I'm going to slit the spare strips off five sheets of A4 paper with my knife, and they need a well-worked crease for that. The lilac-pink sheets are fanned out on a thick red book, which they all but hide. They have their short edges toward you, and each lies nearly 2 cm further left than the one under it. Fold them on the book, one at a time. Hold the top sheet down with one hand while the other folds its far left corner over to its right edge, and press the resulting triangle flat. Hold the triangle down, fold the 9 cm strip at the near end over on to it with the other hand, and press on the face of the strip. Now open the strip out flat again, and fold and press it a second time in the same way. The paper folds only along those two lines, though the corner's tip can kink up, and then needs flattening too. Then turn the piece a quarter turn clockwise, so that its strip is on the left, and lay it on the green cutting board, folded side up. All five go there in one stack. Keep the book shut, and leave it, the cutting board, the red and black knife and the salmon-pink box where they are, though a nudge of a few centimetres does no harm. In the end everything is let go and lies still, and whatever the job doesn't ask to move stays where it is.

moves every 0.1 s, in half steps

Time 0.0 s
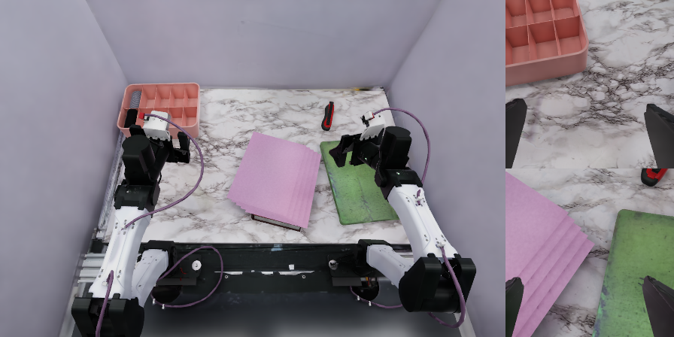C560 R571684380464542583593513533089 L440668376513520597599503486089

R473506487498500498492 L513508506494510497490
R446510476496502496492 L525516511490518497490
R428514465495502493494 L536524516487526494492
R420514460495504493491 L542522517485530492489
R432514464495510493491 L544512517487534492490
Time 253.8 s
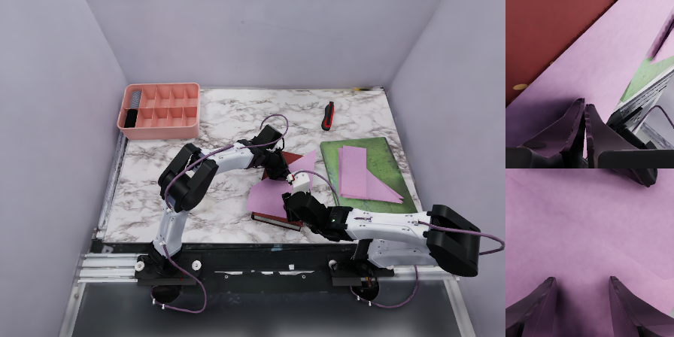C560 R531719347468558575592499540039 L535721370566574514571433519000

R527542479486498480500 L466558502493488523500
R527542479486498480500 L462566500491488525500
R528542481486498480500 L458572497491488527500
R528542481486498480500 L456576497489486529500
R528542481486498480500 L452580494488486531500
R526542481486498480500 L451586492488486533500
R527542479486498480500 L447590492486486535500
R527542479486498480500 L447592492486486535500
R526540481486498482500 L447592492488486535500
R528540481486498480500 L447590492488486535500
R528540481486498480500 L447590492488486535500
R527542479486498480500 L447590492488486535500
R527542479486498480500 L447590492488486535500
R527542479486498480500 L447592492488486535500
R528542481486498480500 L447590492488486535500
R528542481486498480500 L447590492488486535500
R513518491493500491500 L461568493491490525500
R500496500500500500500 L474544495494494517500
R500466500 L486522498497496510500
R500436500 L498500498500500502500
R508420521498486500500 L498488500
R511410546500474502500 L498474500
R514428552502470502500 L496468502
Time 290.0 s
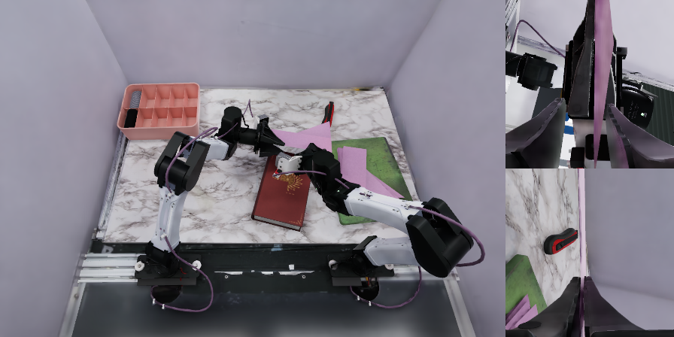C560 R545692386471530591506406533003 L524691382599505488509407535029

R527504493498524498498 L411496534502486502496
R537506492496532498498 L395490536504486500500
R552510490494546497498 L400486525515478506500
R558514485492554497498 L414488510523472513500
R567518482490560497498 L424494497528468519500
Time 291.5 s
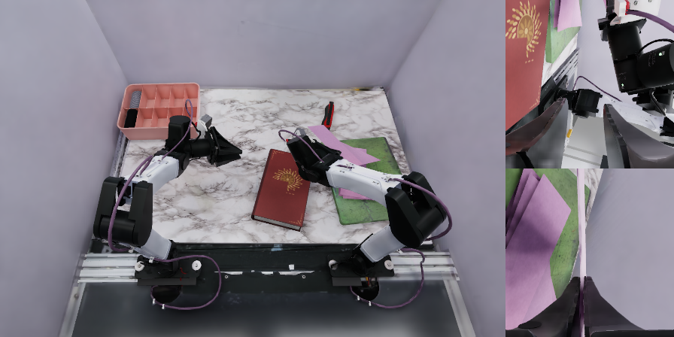C560 R571697384552543574534410528003 L488687373589528535526404511026

R590510452490568485498 L414524514526452533500
R572506452492550483498 L431524520519462528500
R568502452492544481498 L433524520517464526500
R564496455492540481498 L437526521515466526500
R561490463494540481498 L434528516513466524500
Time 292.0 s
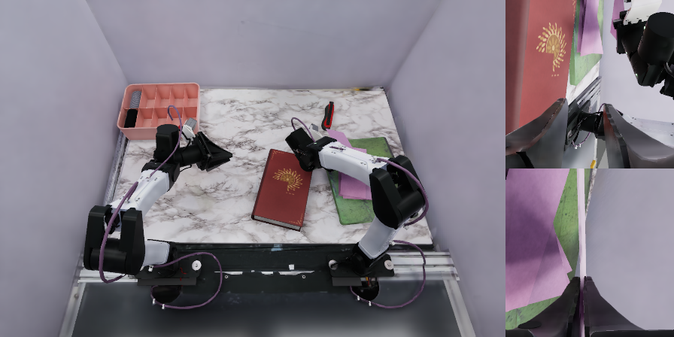C560 R580700380571546554541412522003 L480687371580532551535406504026

R552488468496530481498 L443522520512470521500
R546486467496526481498 L447518524512472520504
R540484468494522481498 L451522522510474519500
R539482474494522481498 L449524520508474517500
R541484475494520481498 L447520520508474517500
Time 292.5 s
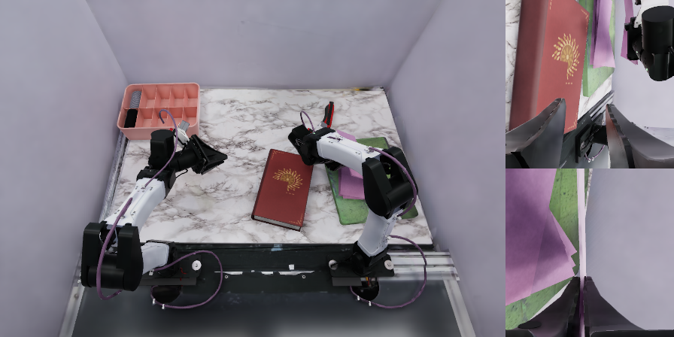C560 R584702379578547541544412516003 L476687370574533559540408502029

R541484473492520481498 L447516520510474517500
R539484474492518481498 L447516520510474517500
R531482477492514481498 L453518521506476515500
R527482479492508483498 L459520523505480513500
R520480480494504483498 L465520524503482512500
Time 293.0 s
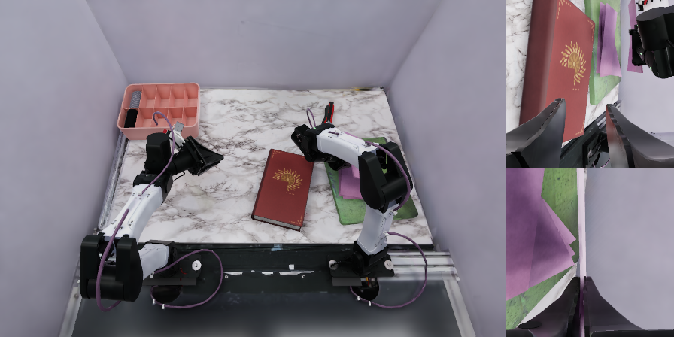C560 R587702377582546533544411513003 L473687369570533564543410500029

R518480482494502483498 L467522524501484510500
R518480484494500483498 L467520524501484510500
R518482486494500485498 L467520524501484510500
R518484488494498485498 L473518521501486508500
R513486489495498487498 L482516514499490506500
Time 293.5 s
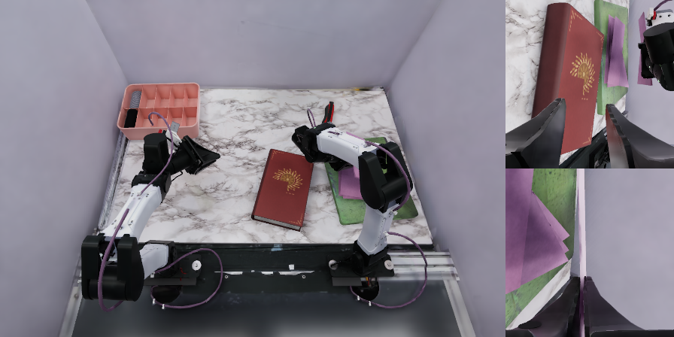C560 R588700376584543532541410513003 L470688372565535568546411502029

R511492491495500491498 L493512507
R507496493497500494498 L497506506
R505500495
R502504496
R500506496 L502496500
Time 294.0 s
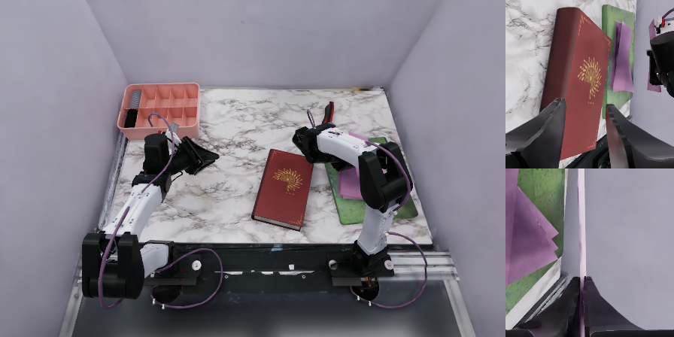C560 R590699376586540532538408515003 L469690372563537569548412504029

R500506498 L502494500
L502494500
L502494500
L502494500
L502496500
L502494500
L502496500
L502496500
L502496498
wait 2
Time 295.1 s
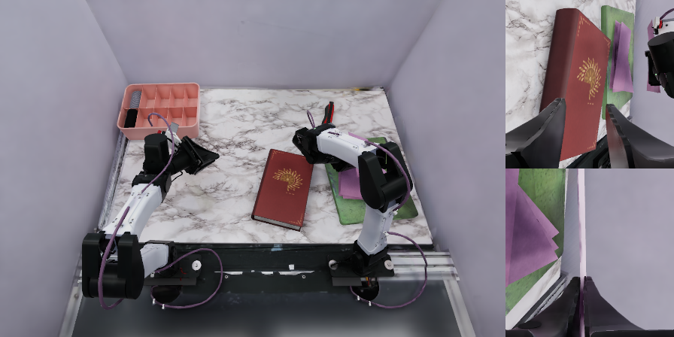C560 R590699375586540532537408515003 L469690373563536569548412503029

R500522500500500504498
R500542500497500506498
R502562500495500505498
R500570502495500507498
R488562517498500518514
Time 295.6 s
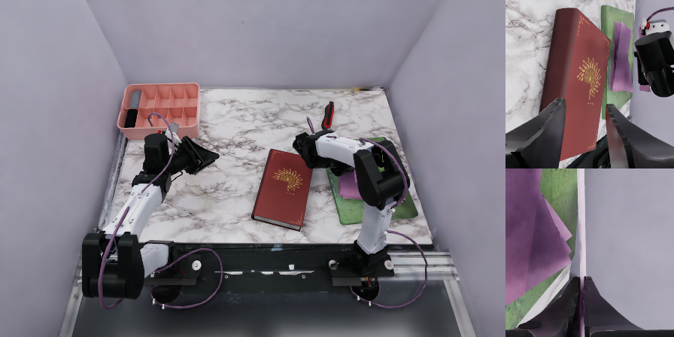C560 R591706375586541531538409515003 L469690372563536569548412503029

R478550530501502526512
R475538527502506538521
R476534519500508548511
R477534511500510554517
R477534507501510559510
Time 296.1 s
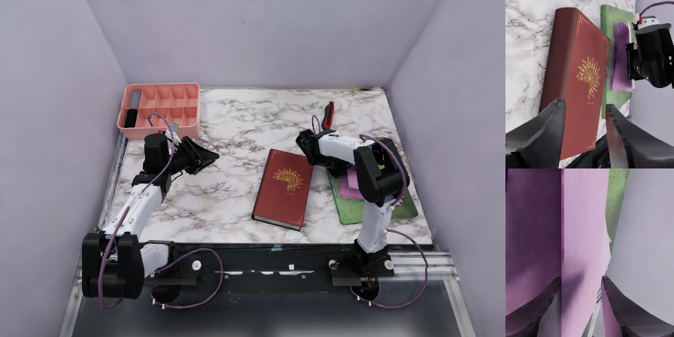C560 R590716376579555525553417516028 L469690372563536569547412503029

R461514504505506547506
R448496498506502533500
R440476493506498521500
R435464490506498515500
R439430491514506514500
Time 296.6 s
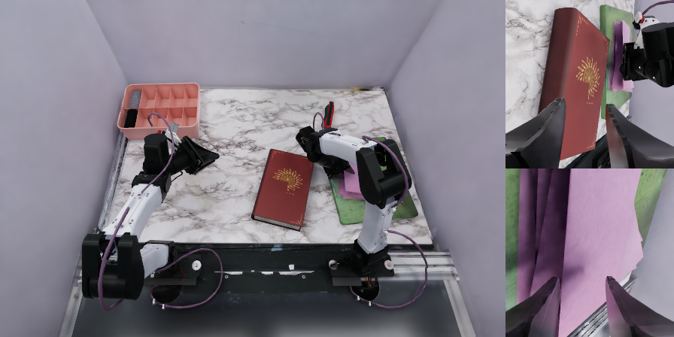C560 R584718375570567523566426513034 L469690372563536569547412503029

R449404486522516515500
R454396483530518520507
R452394478534514522507
R448402476537510525510
R444408477537508525505
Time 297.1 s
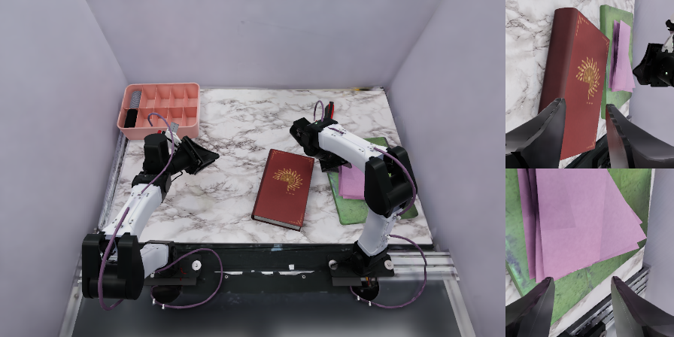C560 R576704374567568530572431495044 L469690372563536569547412503029

R444414481537506525508
R446414482537506525505
R461432485528504519500
R475450489518504514500
R489466493511504509500
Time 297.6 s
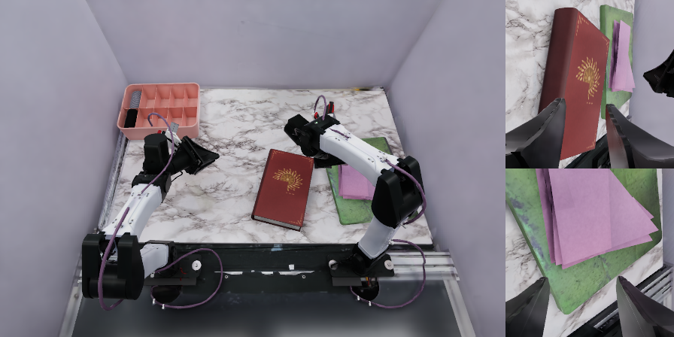C560 R569695372562568539578439483050 L469690372563536569547412503029

R491474495507502507500
R490474497507500507500
R490474499507498507500
R490476499507498505500
R492482497505498505500
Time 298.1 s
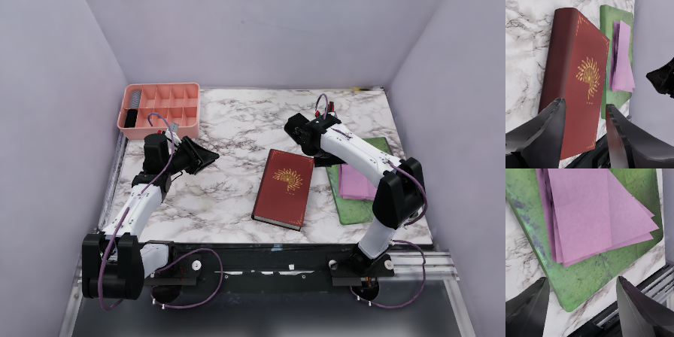C560 R569693371561568540578441481050 L469690372563536569547412503029

R496490498
hold
hold
hold
hold
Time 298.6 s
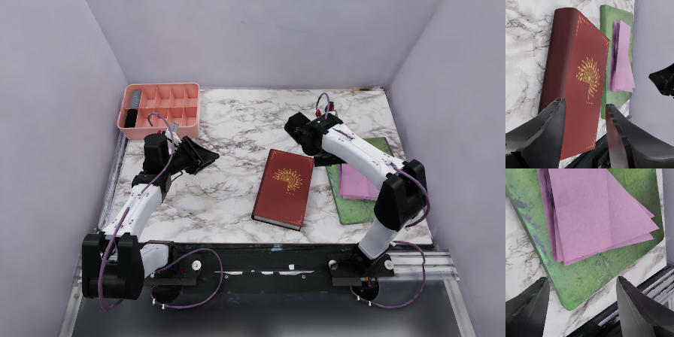C560 R568691371560569541579442480050 L469690372563536569547412503029

hold
hold
hold
hold
hold
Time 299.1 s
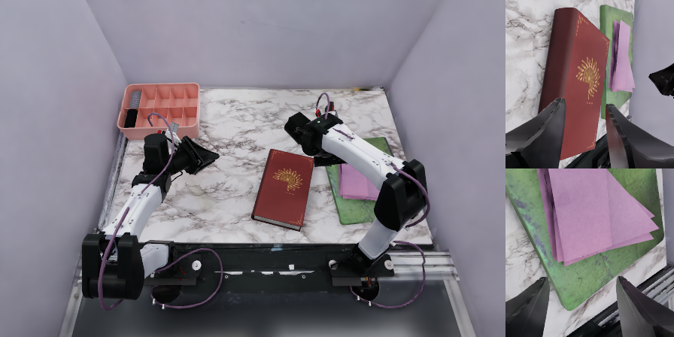C560 R568691371560569541579442480050 L469690372563536569547412503029

hold
hold
hold
hold
hold
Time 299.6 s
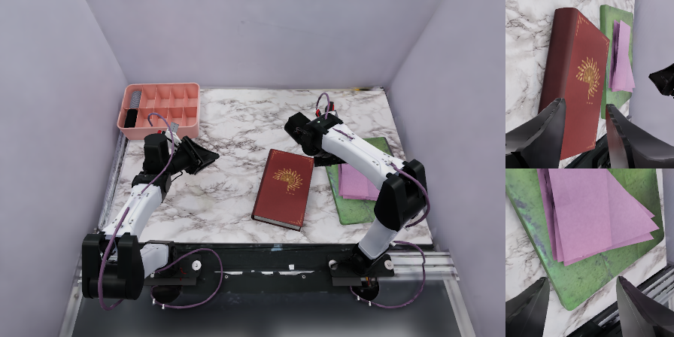C560 R568691371560569541579442480050 L469690372563536569547412503029

hold
hold
hold
hold
hold
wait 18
done
